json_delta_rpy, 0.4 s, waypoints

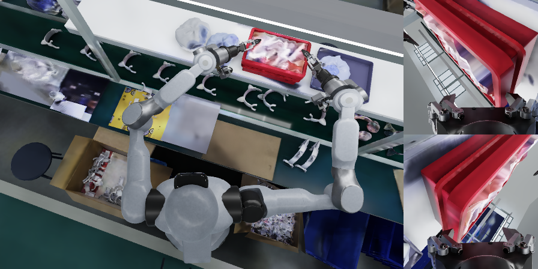R 621 -513 538, 93 25 -26, 5 61 79, 90. L 702 -289 535, 55 -79 -26, 35 50 -79, 90. Camera 1 -21 1312, 32 -2 -95, -3 -100 1

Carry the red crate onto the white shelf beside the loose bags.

{"right": {"position": {"x": -1.8, "y": 1.8, "z": -0.2}, "rotation": {"roll": 0.6, "pitch": -0.1, "yaw": 0.8}, "grip": 0.96}, "left": {"position": {"x": -0.4, "y": 3.3, "z": -0.9}, "rotation": {"roll": -0.2, "pitch": 0.0, "yaw": -0.3}}}
